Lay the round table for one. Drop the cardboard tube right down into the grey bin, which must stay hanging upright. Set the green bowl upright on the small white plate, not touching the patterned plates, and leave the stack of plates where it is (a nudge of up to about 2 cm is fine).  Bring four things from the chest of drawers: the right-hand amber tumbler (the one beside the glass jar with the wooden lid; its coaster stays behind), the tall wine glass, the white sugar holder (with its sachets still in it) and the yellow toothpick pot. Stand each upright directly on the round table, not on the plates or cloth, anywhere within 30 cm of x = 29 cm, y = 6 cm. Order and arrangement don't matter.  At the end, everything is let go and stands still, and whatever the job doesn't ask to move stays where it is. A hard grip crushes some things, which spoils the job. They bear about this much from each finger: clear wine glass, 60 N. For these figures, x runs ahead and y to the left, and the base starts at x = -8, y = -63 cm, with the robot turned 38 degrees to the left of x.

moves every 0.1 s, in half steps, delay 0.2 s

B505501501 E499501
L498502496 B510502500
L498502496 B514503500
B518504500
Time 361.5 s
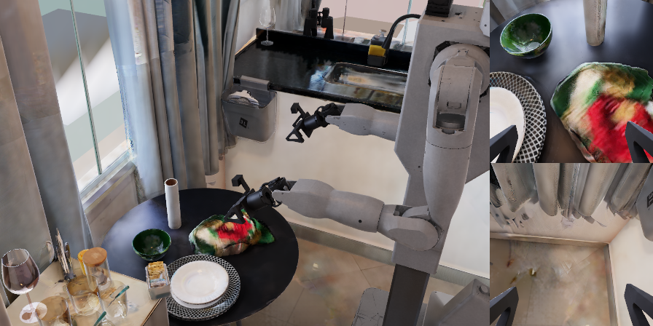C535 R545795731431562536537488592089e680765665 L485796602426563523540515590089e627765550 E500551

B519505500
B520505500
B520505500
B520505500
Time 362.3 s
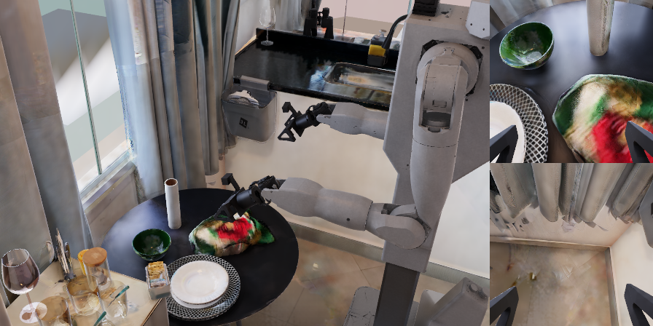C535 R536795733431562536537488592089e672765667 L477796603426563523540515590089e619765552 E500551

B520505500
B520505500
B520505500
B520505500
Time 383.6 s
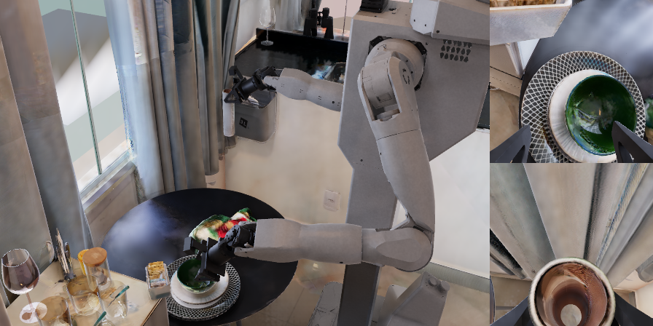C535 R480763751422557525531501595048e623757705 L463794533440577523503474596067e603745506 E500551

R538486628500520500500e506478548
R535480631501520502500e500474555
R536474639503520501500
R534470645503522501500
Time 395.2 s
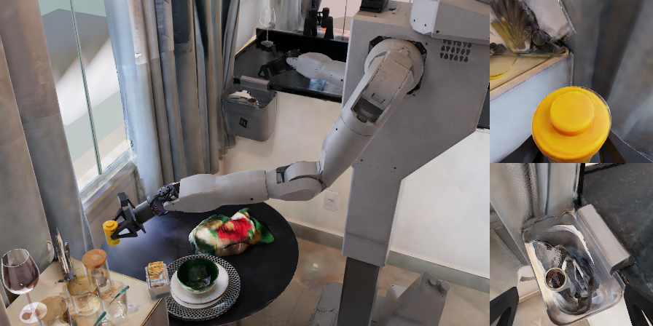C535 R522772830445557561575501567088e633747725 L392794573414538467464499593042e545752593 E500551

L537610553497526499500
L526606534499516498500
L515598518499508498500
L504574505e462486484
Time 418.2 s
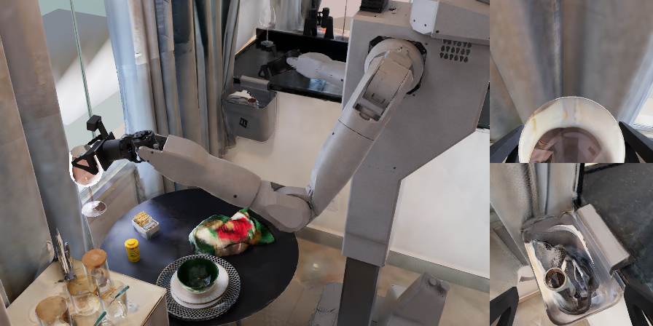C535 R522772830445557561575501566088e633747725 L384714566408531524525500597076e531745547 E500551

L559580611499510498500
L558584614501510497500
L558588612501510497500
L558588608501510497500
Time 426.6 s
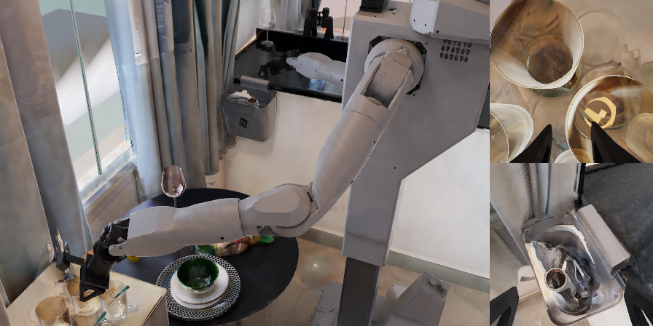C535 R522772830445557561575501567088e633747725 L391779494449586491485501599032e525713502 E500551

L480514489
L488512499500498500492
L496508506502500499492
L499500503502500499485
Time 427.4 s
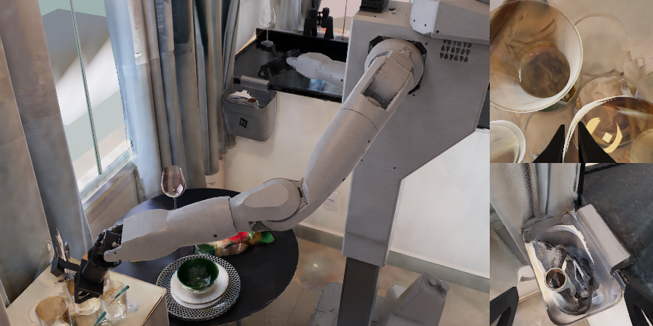C535 R522772830445557561575501567088e633747725 L386782493448585492484500599010e521713506 E500551

L498498496500500500495
L499498498498500501495
L492474497
L487454499
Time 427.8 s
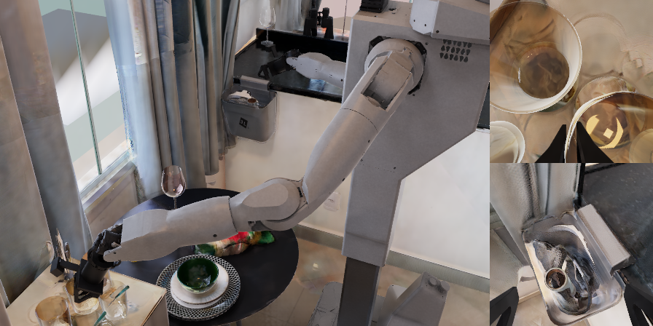C535 R522772830445557561575501567088e633747725 L386782493448585492484499599009e520713506 E500551

L487412499
L483372501e503448457
L486352502e506438449
L491348489
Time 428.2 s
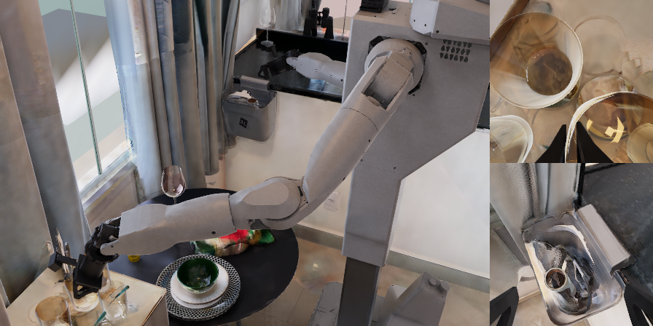C535 R522772830445557561575501567088e633747725 L386772494450586492484501599009e521709503 E500551

L491374489
L494402501
L496448502e498470486
L497480508e499482492
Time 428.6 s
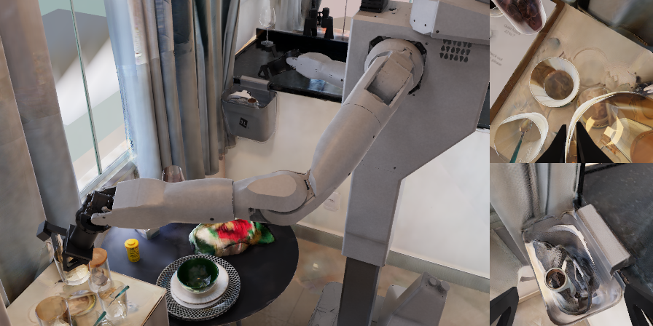C535 R522772830445557561575501567088e633747725 L385748491449585490484502599009e521700496 E500551

L495492502
L496494502
L495490502
L495490502
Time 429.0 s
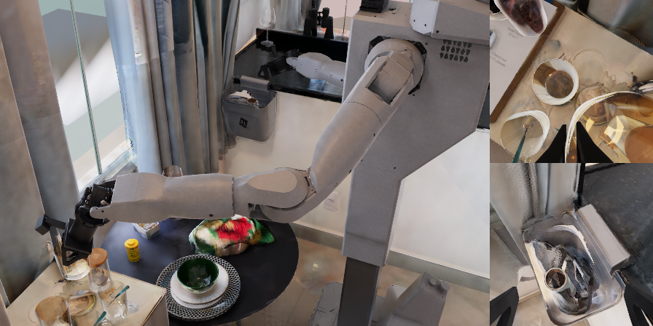C535 R522772830445557561575501567088e633747725 L385747492449586490484502599009e521698495 E500551

L496492502
L496494502
L499496503
hold
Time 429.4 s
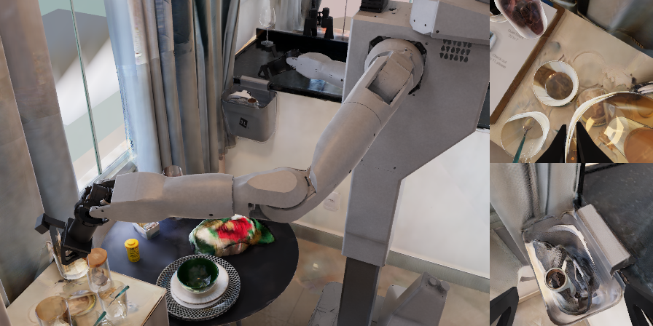C535 R522772830445557561575501567088e633747725 L385746492449585490484501599009e521697495 E500551

hold
hold
hold
hold
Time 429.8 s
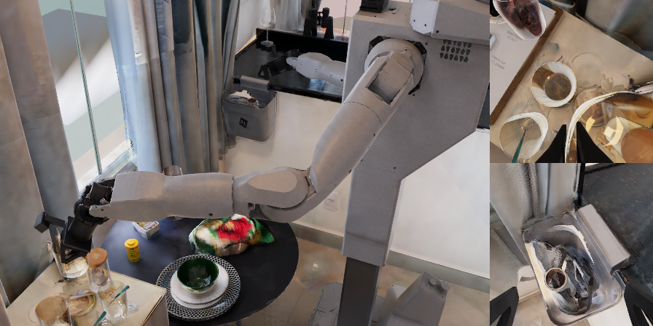C535 R522772830445557561575501567088e633747725 L385746493448585491484501599009e522697494 E500551

L519496518500504500492
L536488536500508500492
L563486566499516498492
L580490580497520497492e553424428
L595496602497524497492e552404426
L606492621497528497492e548392432
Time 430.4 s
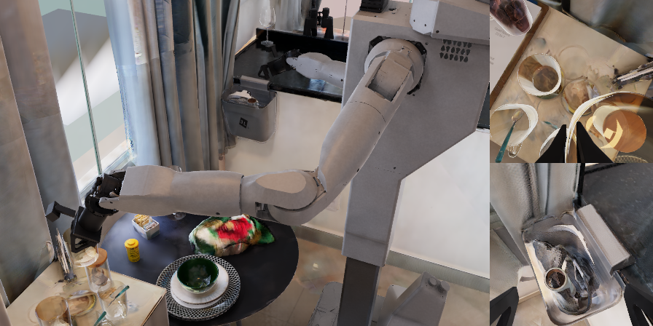C535 R522772830445557561575501567088e633747725 L391743501447585495490499599009e527694488 E500551

L607504634497530497492e539410450
L603522640497532497492e527438468
L585546633498530496492
L563562619498524496492
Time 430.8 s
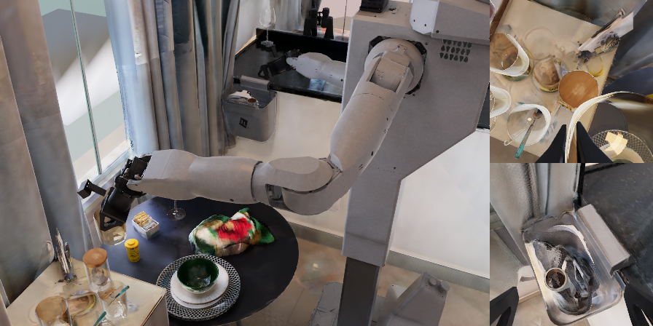C535 R522772830445557561575501567088e633747725 L407741522447585503506500600009e534681479 E500551

L545576618499520498492
L539586625501520497492
L526592624504520498492
L517594620504520498492e478594554
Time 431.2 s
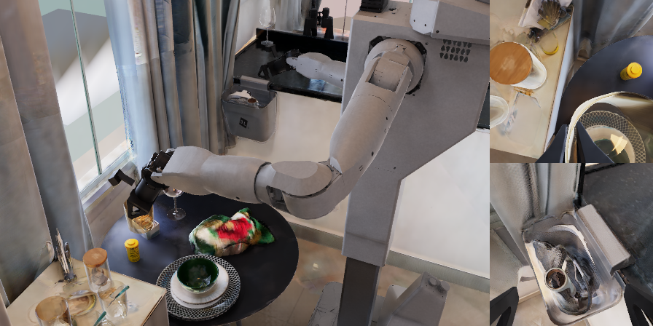C535 R522772830445557561575501567088e633747725 L418752544449585510522502598008e535686480 E500551

L503598613504516498492e473588563
L491594605504514500492
L479592599503512503492
L483600602503514501492
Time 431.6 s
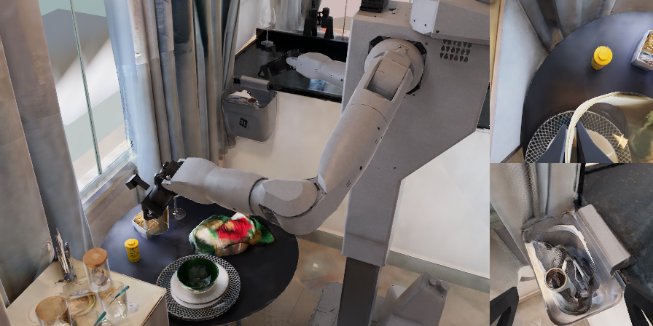C535 R522772830445557561575501567088e633747725 L422775568452586517536502593008e531706492 E500551

L488608604504514498492
L486606605504512498492
L489606597502512499492
L484600591503510501492e471546592
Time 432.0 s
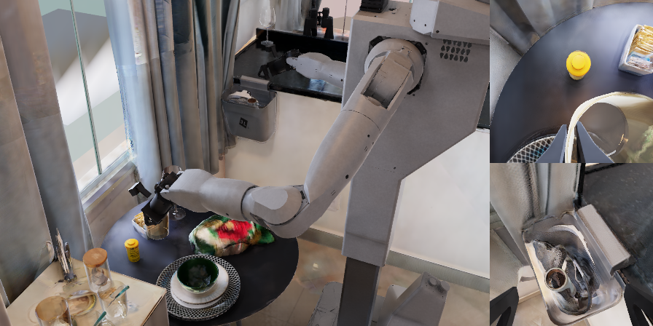C535 R522772830445557561575501567088e633747725 L419793583453586521543501590008e527719505 E500551

L488594565503506501492
L490586540502504499492
L492566517
L497554508
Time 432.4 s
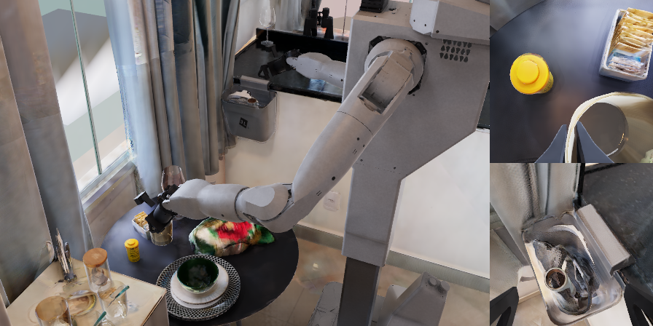C535 R522772830445557561575501566088e633747725 L418815598455585526549500587008e523728522 E500551

L499538507
L498530510
L500516509500500500530
L503506512500500500530
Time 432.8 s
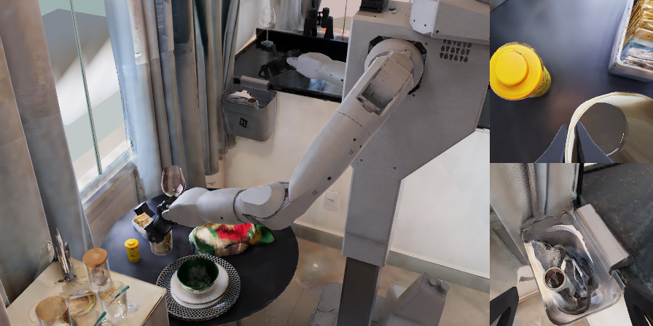C535 R523772830445557561575501566088e634747725 L417824597455586525549501587008e522731527 E500551

L506506508500502500525
L507508506499502498506
L508508503
L506506504
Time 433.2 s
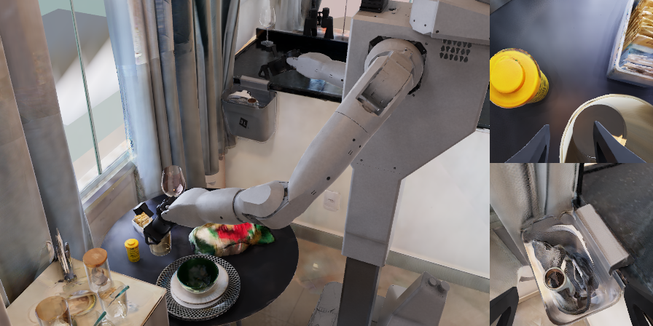C535 R523772830445557561575501566088e634747725 L416824598454585525549500587036e522731528 E500551

L506506504
L503504503
hold
hold
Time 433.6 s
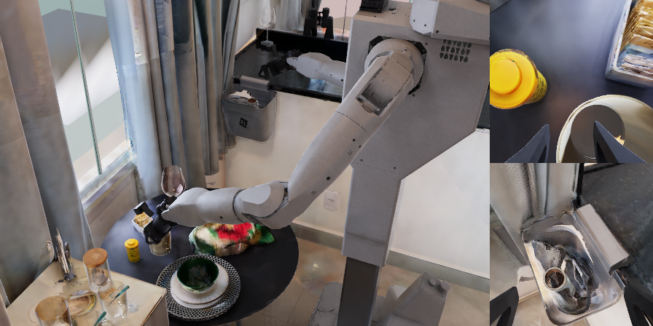C535 R523772830445557561575501566088e634747725 L416824599454585526549500587036e522731528 E500551

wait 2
L508478494
L516454491
L526430486501500502508
L528420470501498502508
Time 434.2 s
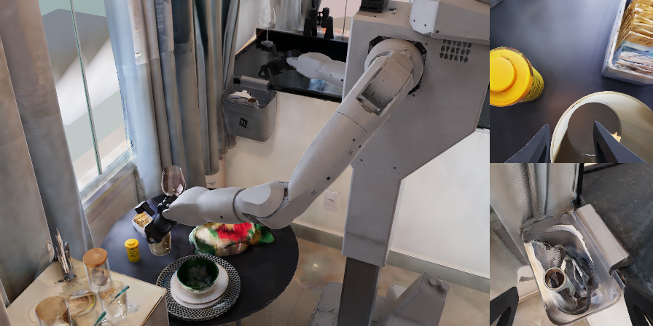C535 R523772830445557561575501566088e634747725 L419821600456586526550500587036e523730525 E500551

L543418465500500500534
L555420462497500499530
L551438468497500499535
L541454475500500500520
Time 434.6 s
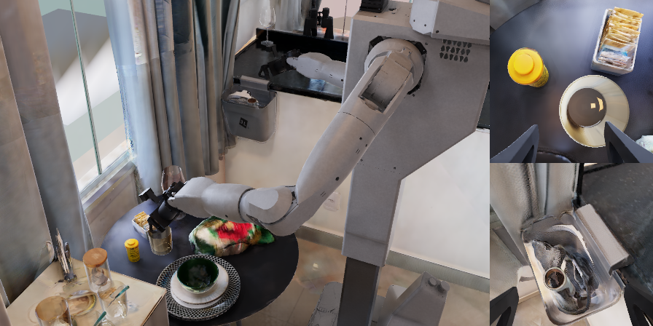C535 R523772830445557561575501566088e634747725 L424806596454585526549500587062e525725514 E500551

L523480483500500500512
L513498490
L504502498
hold
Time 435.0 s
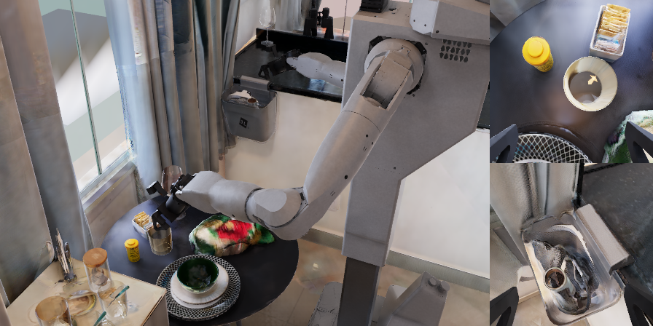C535 R523772830445557561575501566088e634747725 L430798592454585526549500587088e529720505 E500551

hold
hold
hold
hold
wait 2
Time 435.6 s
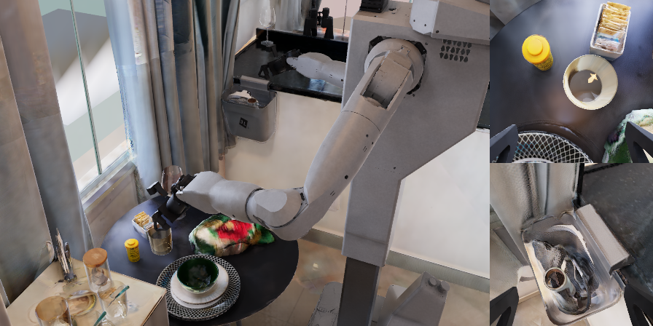C535 R522772830445557561575501566088e634747725 L431798592455585526549500587088e529720504 E500551

hold
hold
hold
hold
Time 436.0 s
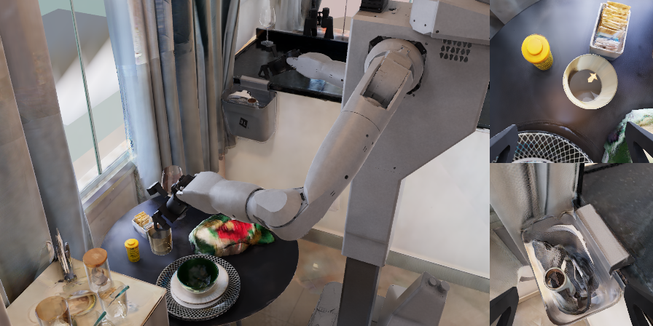C535 R522772830445557561575501566088e634747725 L431798592455585526549500587088e529720504 E500551

hold
hold
hold
hold
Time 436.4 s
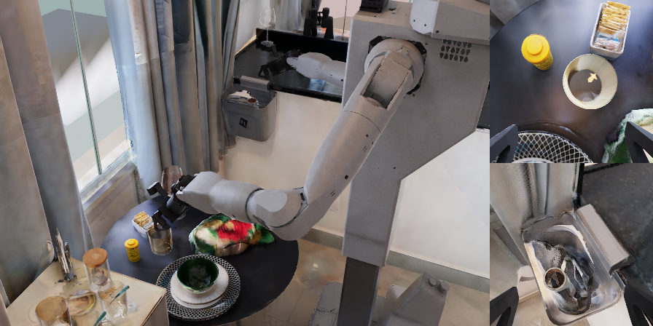C535 R522772830445557561575501566088e634747725 L431798592455585526549500587088e529720504 E500551

done
